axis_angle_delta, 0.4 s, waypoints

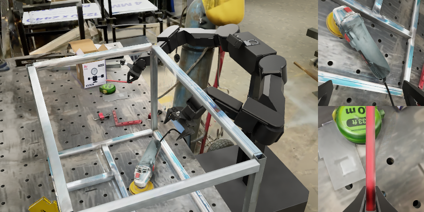R 528 -392 76, 45 -25 -86, -50 -87 -1, 11. L 529 293 217, 60 -15 -78, 28 -88 39, 89. Camera 996 1425 1175, -28 -78 -56, -94 34 0

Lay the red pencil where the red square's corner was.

right position: 14.9 5.3 -0.4; rotation: -0.01 -0.01 1.00 14.0; gripper: 0.0
left position: 0.0 0.0 0.0; gripper: 9.0
